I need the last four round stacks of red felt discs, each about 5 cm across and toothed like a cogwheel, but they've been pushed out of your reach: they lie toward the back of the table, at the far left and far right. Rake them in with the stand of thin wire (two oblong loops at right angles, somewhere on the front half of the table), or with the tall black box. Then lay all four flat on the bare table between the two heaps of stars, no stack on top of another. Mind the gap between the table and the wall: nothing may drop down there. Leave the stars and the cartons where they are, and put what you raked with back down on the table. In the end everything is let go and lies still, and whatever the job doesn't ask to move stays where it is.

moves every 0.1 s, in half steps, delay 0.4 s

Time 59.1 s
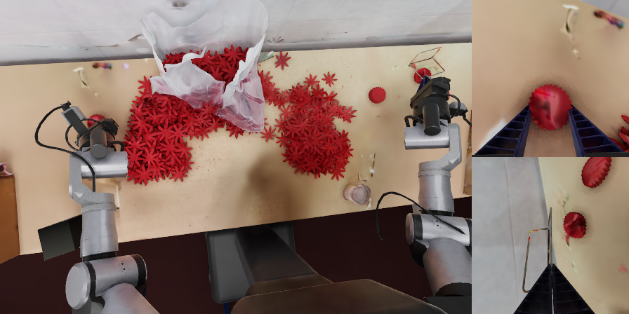C583 R688698328548547574490587452004e642643211 L413721289464577552582500557050e454638195

R500516500498502500497 L502488500
R502532500 L502476500
R500544500496504502497 L510454497500504500490
R502550496496506504497 L521438492500510500490
R486532479 L545432490498522500490
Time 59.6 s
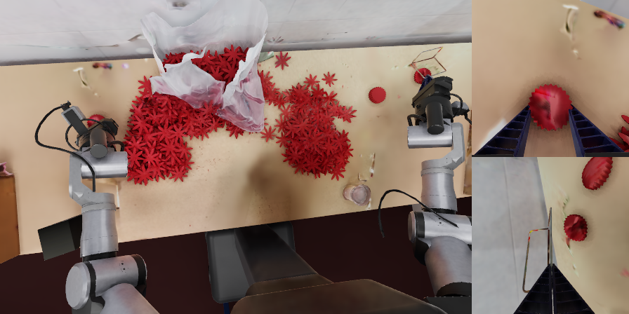C583 R689699328548547574489587452004e642642213 L413721289464577552582501557050e453638195

R474516456 L566436484496532500490
R463504442 L588448480496542500490
R453498438500502498497 L601462475496546500490
R450498431e474544411 L607474469496546500490
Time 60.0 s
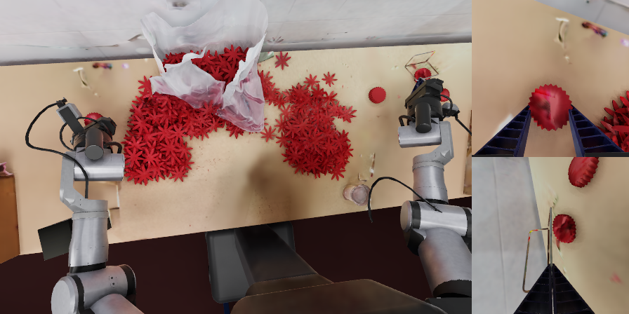C583 R689707328549549572487586451004e637642217 L416710288467578554586501552050e448635189

R452496431 L607480465496546500490
R458496430 L612486464498544500490
R456498432502502500497 L612488464498542500490e494496475
R454500434 L614494460498540498490e500502480
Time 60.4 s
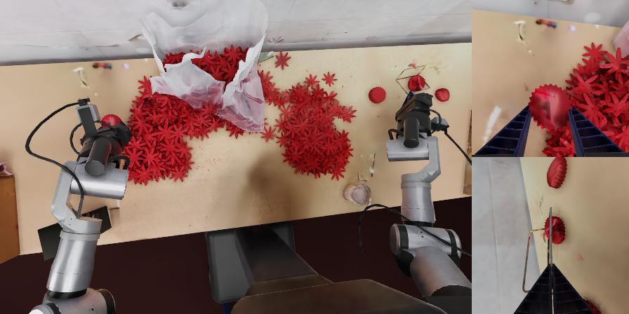C583 R679709314551549571487585450004e635652199 L437699283487579559598502519050e441628180

R454500436 L610496464500538498490
R469488459 L612506464500538498490
R484480480 L611512466500538496490
R503450508e538488501 L613524468500538496490
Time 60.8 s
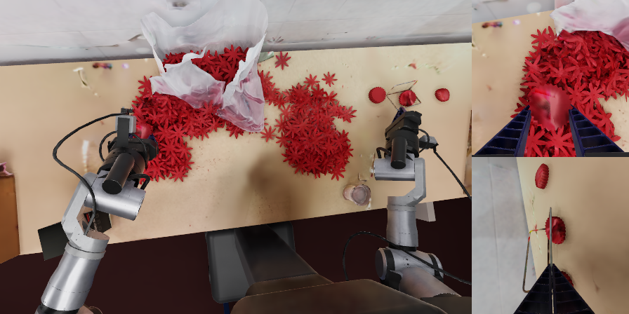C583 R671708301551549571486586451004e630657185 L458697277504580560600502491049e438626175

R516432525500502498497e557482519 L613528472502538496490
R537444537 L600536477504534496490
R545476536504500498497 L586542482504530496490
R583506534 L561550487502522498490
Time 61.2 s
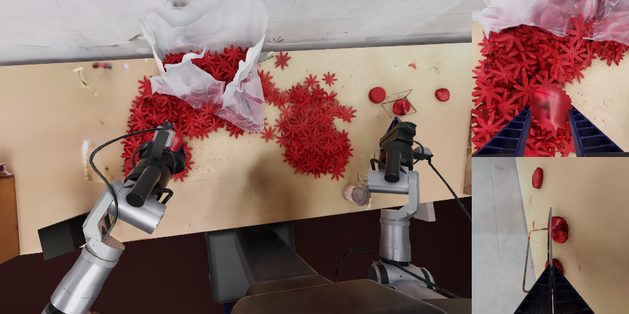C583 R666705294551549570486586450004e628658177 L481699270522580556593501463049e439627174

R605524541502504498497 L543552492502514498490
R621516539500508498497e530476567 L527548494500508500490
R617506539498508500497 L516544495500504500490
R608494532498508500497 L510536499
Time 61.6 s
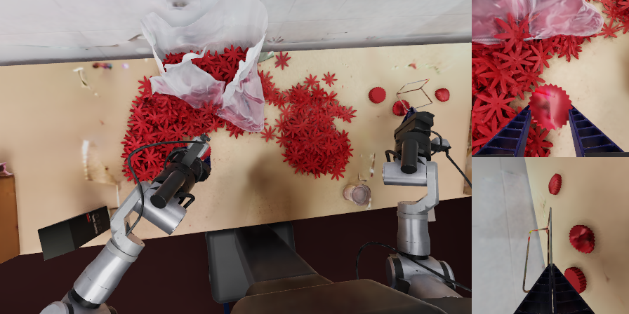C583 R674697301552547571487587452004e637654183 L500707265537578551581500442049e443633176

R592494522498506500497 L504534496500502500490
R561496515 L502524498
R537498509 L502516500
R516500503 L502508500500500500522
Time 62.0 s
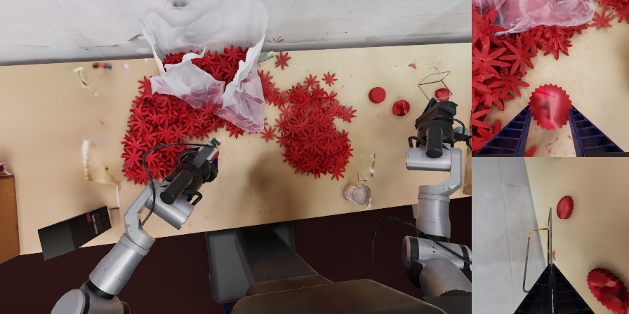C583 R698699310555547569485587453004e644649196 L506716264540577550578501437049e447638177

R506500501 L500504500500500500522
L502500500500500500517
hold
hold
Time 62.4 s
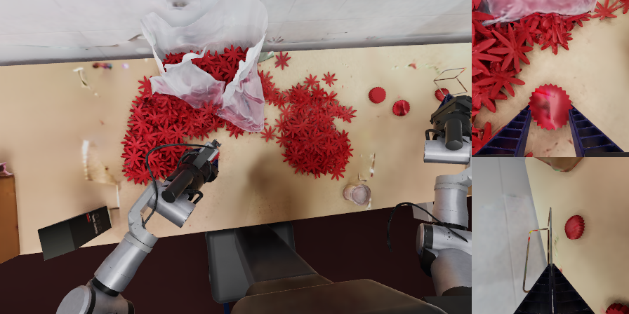C583 R709699313557547568484587453004e648643204 L506720264540577550577501436051e448639178

hold
hold
hold
hold
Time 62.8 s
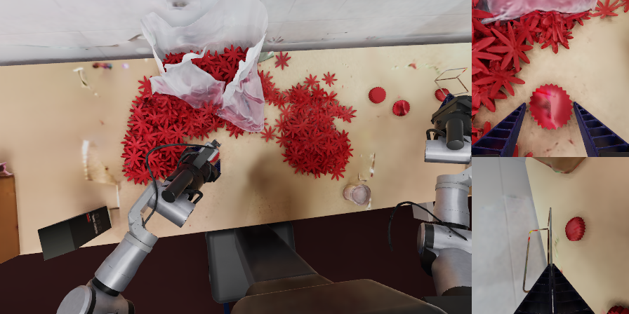C583 R709699313557547567484587453004e648643205 L506721264540577549577501436069e448639178

hold
R502514496502502502497 L498492498
R503528494 L496484498
R507544491504502500497 L487468491
R509552491 L481454484500498500500
R494544473502504502497 L474444480500494498500
R483522462 L468440473502492498500
R471506445 L460438470502492498500
R462498434 L459440468502492498500
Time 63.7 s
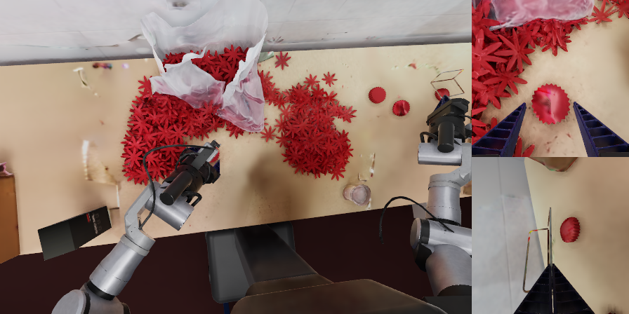C583 R710705312557545569485588455004e645645205 L505715263540577550577501437069e446636176

R454498432502498500497 L454440470502488498500
R454496434 L451440466502488498500
R456496432500498500497 L455446468502490498500
R456496432 L458454470502490498500
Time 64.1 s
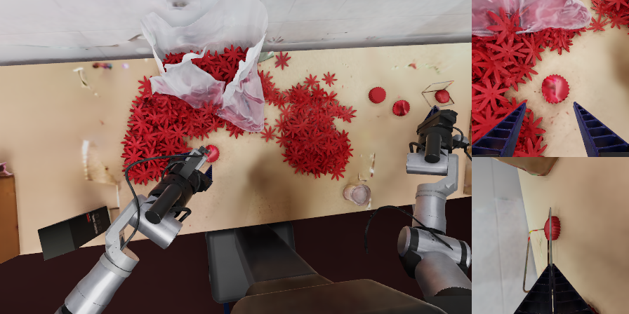C583 R705710303558545568483588456004e641650197 L497703258538576553581500442069e439627169

R456498432500498500497 L466466475502490498500
R456498434 L472474479502492498500
R470496453 L481482486
R483498470500498500497 L487490491
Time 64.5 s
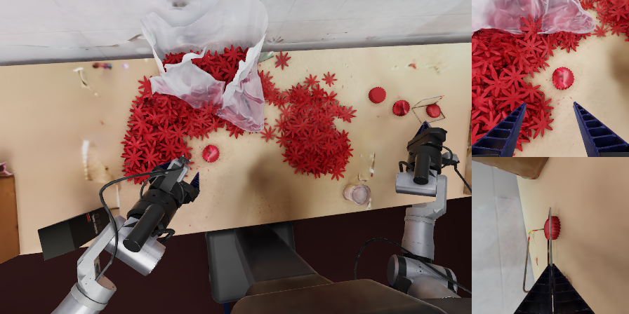C583 R695710289557545569484588456004e636655179 L487691252534574558586500449069e434613160

R493498485 L494496495
R499500494 Le503506492
Le503510492
hold
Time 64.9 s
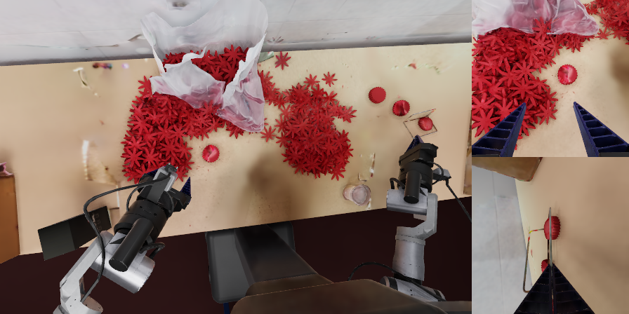C583 R687710277556545570485588455004e631655166 L482685248532573560588500453069e432605154

hold
hold
hold
hold
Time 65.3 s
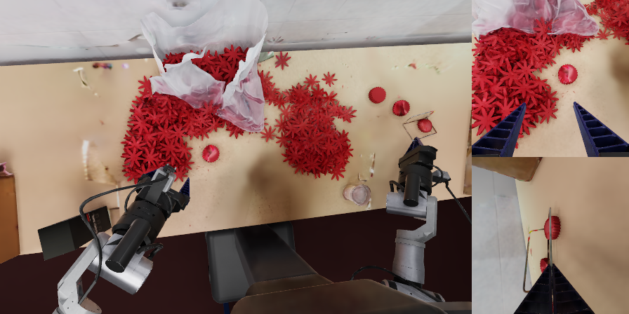C583 R687710276556545570485588455004e631655165 L482685248532573560588500453069e433605154

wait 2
R501484506
R505470510
R512446519500500496497
R516434522496498496497
R517450510489494489497
R519476490481492482497
R523504466470490475497
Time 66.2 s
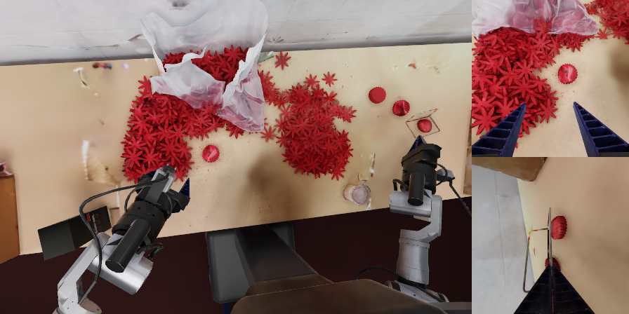C583 R688705278556545569484588455004e634654164 L482685248532573560588500453069e433605154

R528510456463488467497
R529514448459486466497
R529512448457484466497
R529508448457484468497
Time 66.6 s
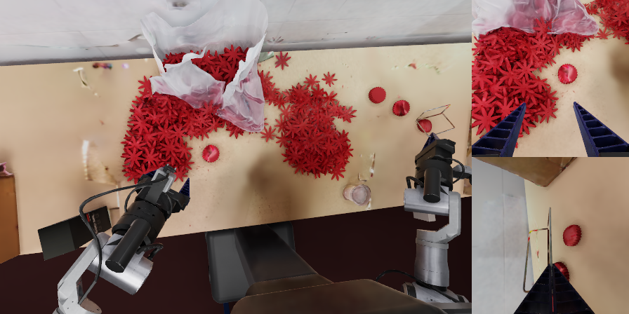C583 R693698277558548566499582442004e644648164 L482685248532573560588500453069e433605154

R527504448457484468497
R529496448454484470497
R529494448454484472497
R526496452456484472497e524472500
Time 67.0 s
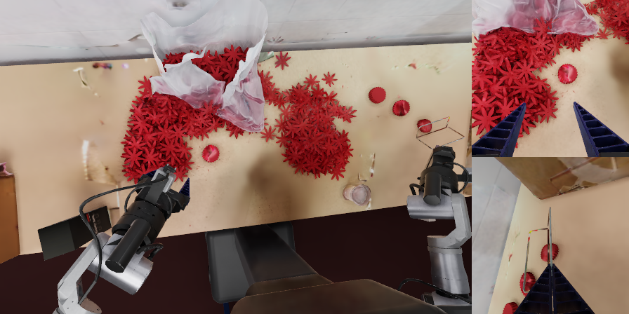C583 R698700267563551558522560423004e651642162 L482685248532573560588500453069e433605154

R524508452458486474497e516482501
R517524465471490483497
R514536475481494488497
R509534487489498493497
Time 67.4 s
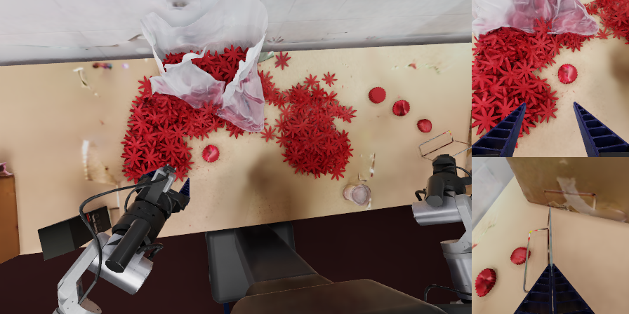C583 R704699256569555548542524412004e659634161 L482685248532573560588500453069e433605154

R504526496
R502512500500500500534
R502504500500500500534
R502502500500500500524
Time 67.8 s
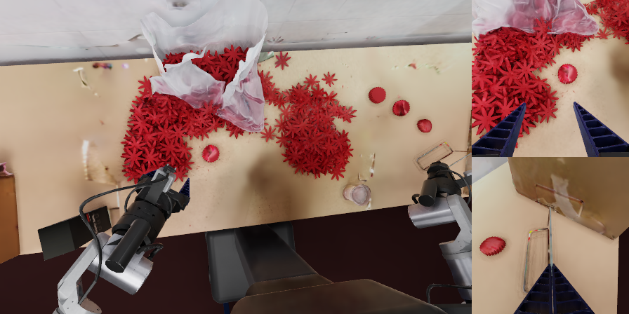C583 R707704249572555542549501413004e661633162 L482685248532573560588500453069e433605154

R502502498500500500506
hold
hold
hold
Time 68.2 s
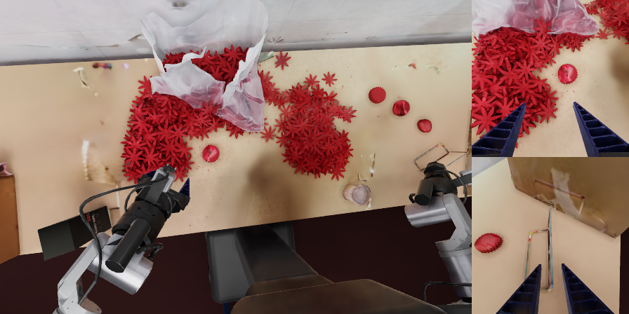C583 R707707249572555542550500413034e660634163 L482685248532573560588500453069e433605154

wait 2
R494482497
R488464497
R480454516498496504512
R477454532495492506512
R486484563493486505525
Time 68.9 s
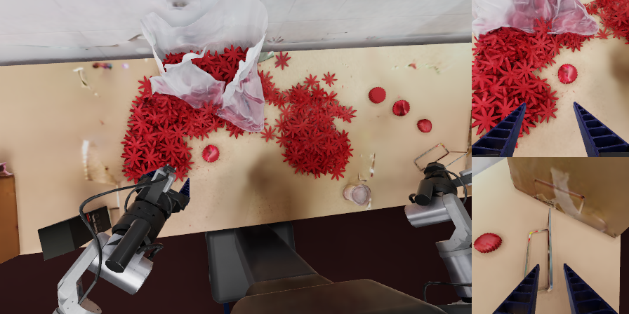C583 R707706249572556542550500413037e660634163 L482685248532573560588500453069e433605154

R492520586489484509519
R495538604487482513525
R494540618486478517517e501508600
R493528604488478517513
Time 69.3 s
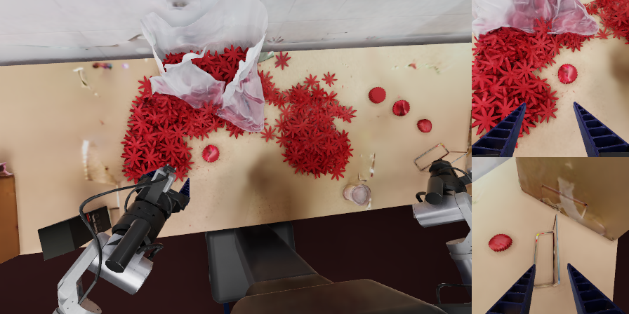C583 R703700255568560543555499416057e664630168 L482685248532573560588500453069e433605154

R492516588493482515505
R495508558495488510500
R497502536497494508500
R499502516
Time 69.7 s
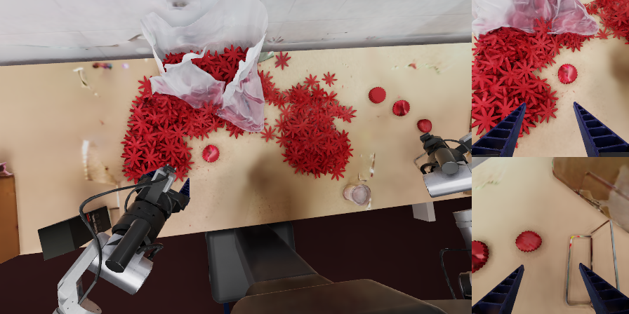C583 R701707274554571545566497425082e665631183 L482685248532573560588500453069e433605154

R501496508
hold
hold
R503510506
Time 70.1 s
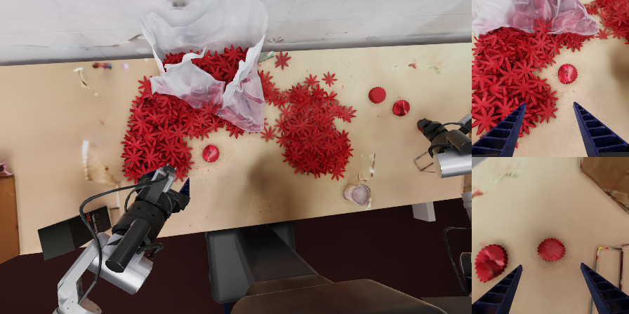C583 R700709285545576547572500431086e665629193 L482685248532573560588500453069e433605154

R509520511
R515534511
R517540514
R513536511
R511530511
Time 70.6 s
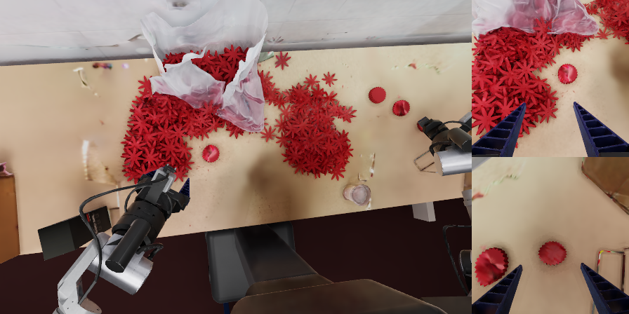C583 R701711286545576547572500431086e664630196 L482685248532573560588500453069e433605154

R507524511500500500495
R505520507500500500495
R502510504500500500460
R500504500500500500460
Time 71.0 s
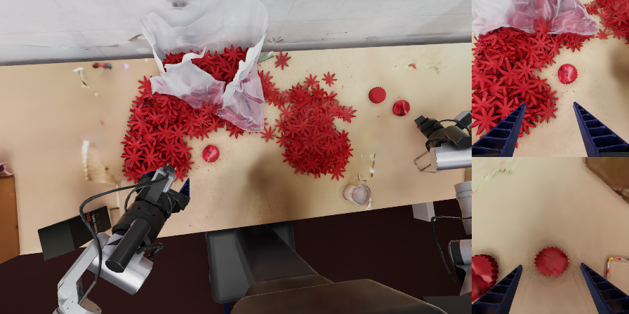C583 R704718289545576547572500431086e661632200 L482685248532573560588500453069e433605154

R498502502500500500460
R498502502500500500460
R498502502500500500460
R498502500500500500460
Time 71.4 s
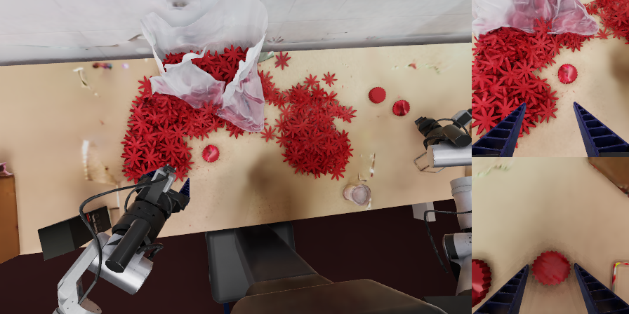C583 R706721290545576547572500431058e659633203 L482685248532573560588500453069e433605154

R498502500500500500460
R494484499
R492468499
R466446503500490500490
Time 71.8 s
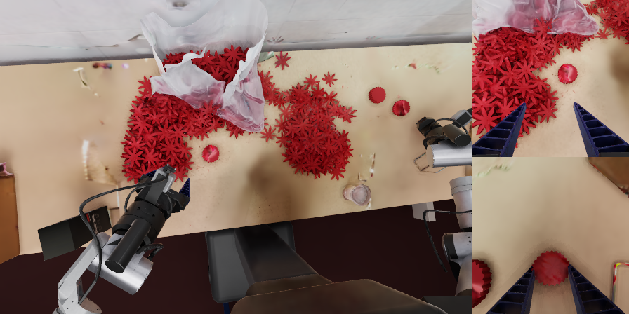C583 R706721290545576547572500431047e659633203 L482685248532573560588500453069e433605154

R438434502498482502490
R407444504498474502490
R389456504498470500490
R373470501496466502490
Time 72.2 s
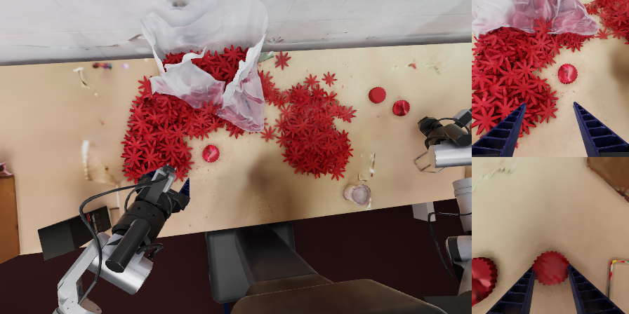C583 R702715289544577547574499432047e661631200 L482685248532573560588500453069e433605154

R369476500496464502490
R366482496496462502490e495512490
R364486496496462502490e488520495
R362486494498464504490
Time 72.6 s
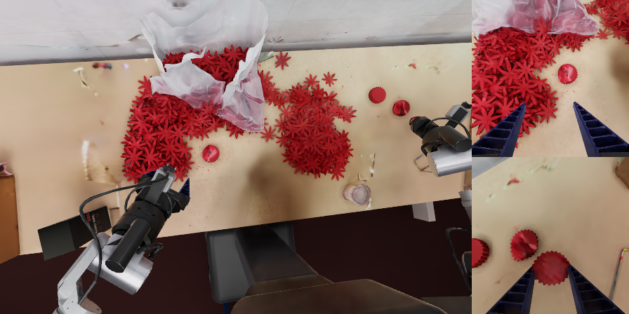C583 R680705290533578553586498449047e666628194 L482685248532573560588500453069e433605154

R360484494500464502490
R361484488500464502490
R359484485500462504490
R361484482502462504490
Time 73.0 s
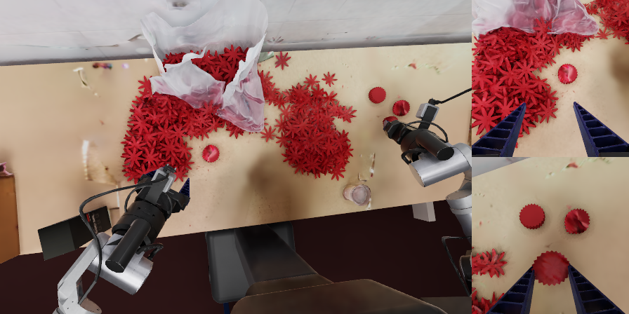C583 R655703289518580557596498471047e665630193 L482685248532573560588500453069e433605154

R363484478504464504490e471532507
R364486472504464504490e467536505
R364486470505466507490
R364488466506466505490
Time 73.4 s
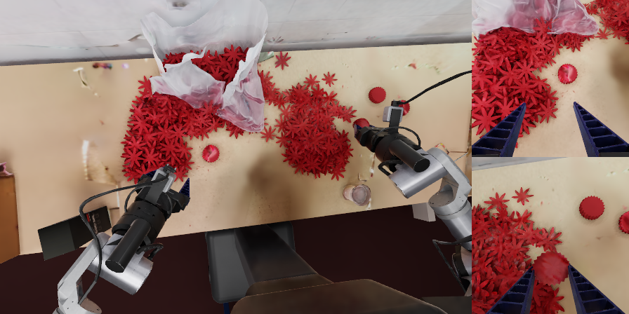C583 R623700286499581559600500502047e661633195 L482685248532573560588500453069e433605154

R365494462504464502490
R365500460504464502490
R369504458504466502490
R370510454502466502490e439540513
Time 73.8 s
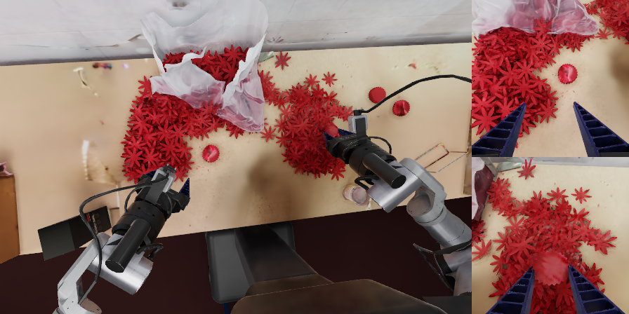C583 R594698279481578559596503527047e655640197 L482685248532573560588500453069e433605154

R370514454502466500490e431538512
R376520455502468498490
R379522455502468498490
R389528456502472498490
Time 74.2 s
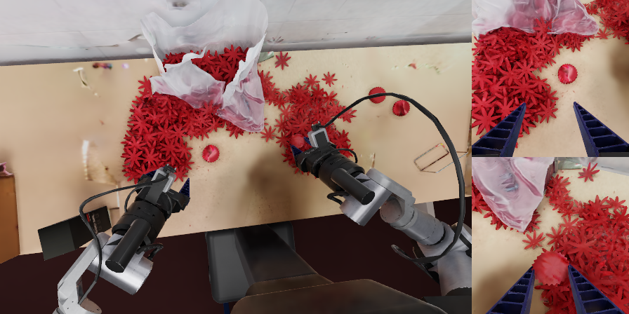C583 R569698271467577555587503548047e646646201 L482685248532573560588500453069e433605154

R397532461502474498490
R413536464502476498490
R426538471502480498490
R444544477500486498490
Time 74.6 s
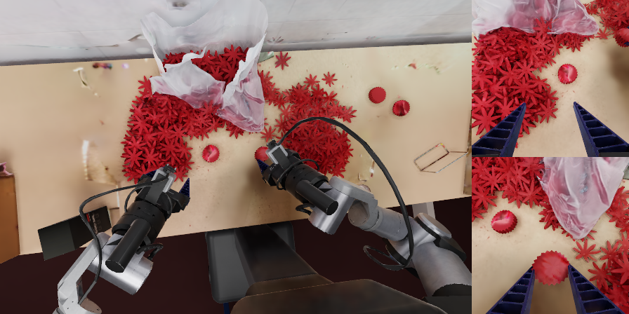C583 R540703261454576546572502570047e630652205 L482685248532573560588500453069e433605154

R455546484500488498490
R473544490500492498490
R482542494500496498490
R492534497
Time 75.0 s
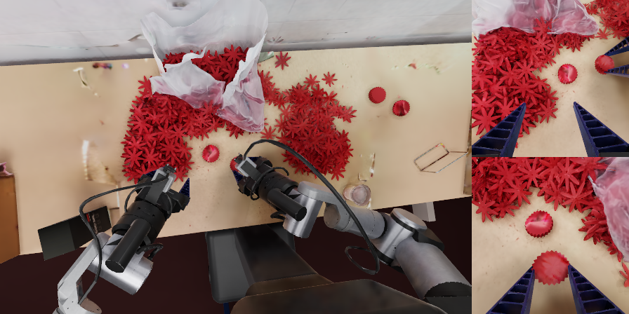C583 R525710254448576540562501579047e621654207 L482685248532573560588500453069e433605154

R498526500
R500514500502500500525
R502506500500500500525e505494514
R500502500500500500520e505492516
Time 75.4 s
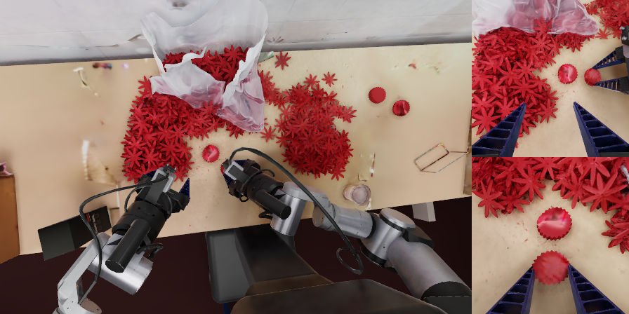C583 R519718252447576537557500582047e616655207 L482685248532573560588500453069e433605154

R502500504
hold
hold
hold
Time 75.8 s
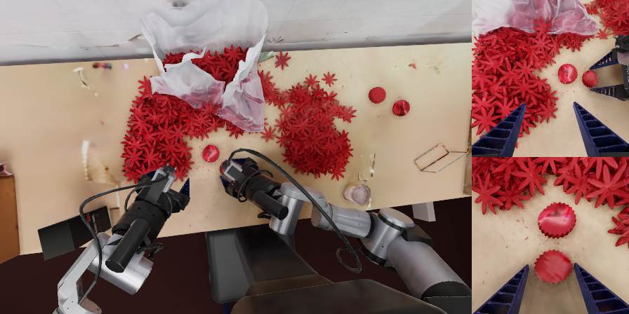C583 R518720252447576537557501582068e615655207 L482685248532573560588500453069e433605154

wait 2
R508484501
R514466499
R537442507500508500500
R561426515500514500500
R584436528502522500506
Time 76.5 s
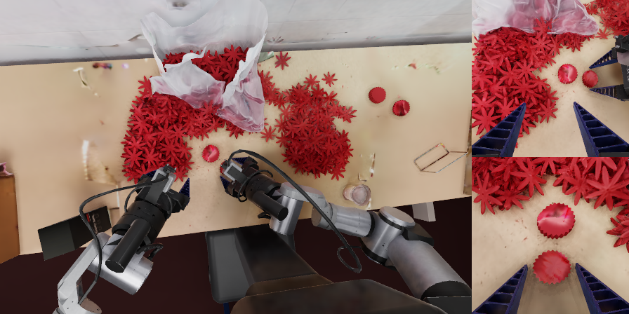C583 R519720252447576537557500582070e616655208 L482685248532573560588500453069e433605154

R599448541502528502506
R614466550502532500507
R619474557502534500505
R625482557500536498506
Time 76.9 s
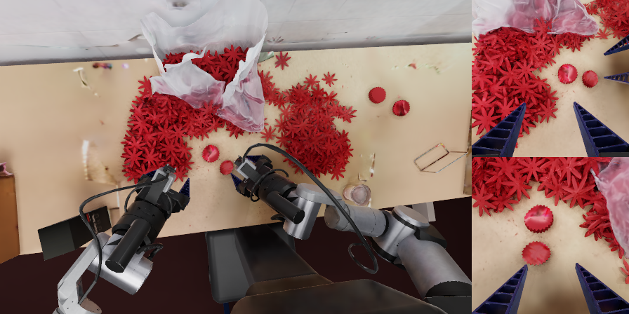C583 R530709255451577542564499577072e624653208 L482685248532573560588500453069e433605154

R627484559500536498500
R627486558500536500500e545486470
R627486558500536500500e539486469
R632490554500538500500
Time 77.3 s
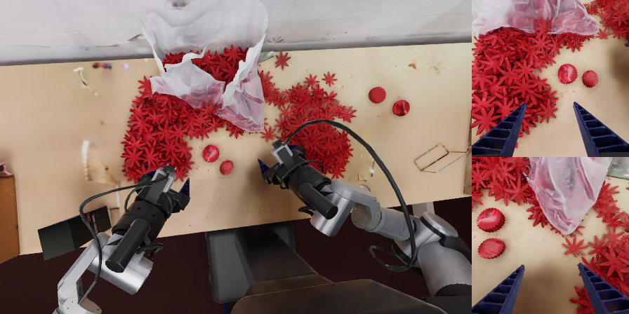C583 R554702266463576553580498559080e637650204 L482685248532573560588500453069e433605154

R634490554498538500500
R636500546498536500500
R639504544500538500500
R642514533498538500500
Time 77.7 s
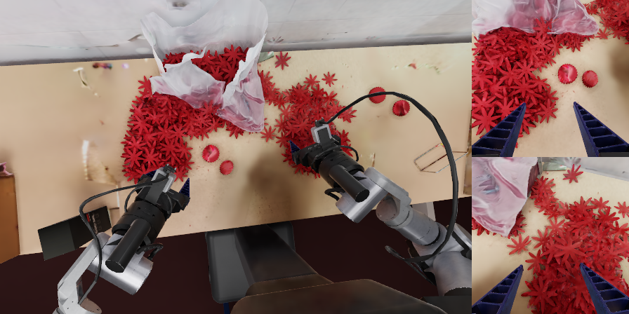C583 R581699278479576561593497536083e647646200 L482685248532573560588500453069e433605154

R642514533500536500500
R642520529500536500500e510498479
R642522527500536502500e501502484
R641524523498536502500
